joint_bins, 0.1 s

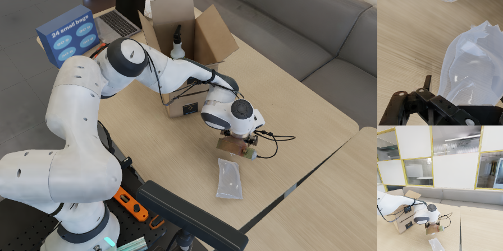R joints -135 -79 130 -99 109 135 -89, 653 -20 18, 30 13 -95, -40 92 0, 88. Camera -40 -424 1098, 44 44 -78, 72 -70 1

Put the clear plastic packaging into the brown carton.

128 128 128 128 128 128 128 253
